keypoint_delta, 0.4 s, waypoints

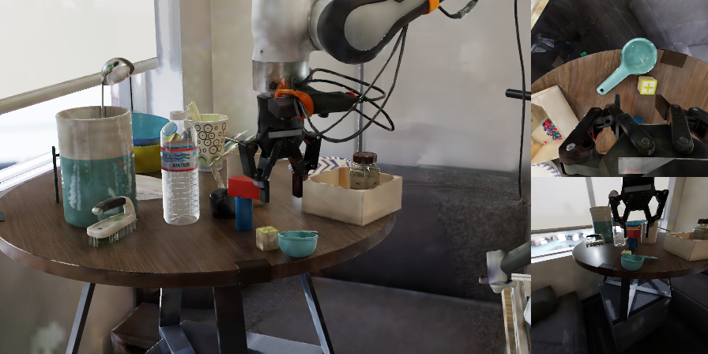R 23 378 1235, 0 100 -1, -87 0 -49, 58. Camera 461, 0 27 96, 100 1 0

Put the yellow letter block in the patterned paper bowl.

R476506485498500496502500507
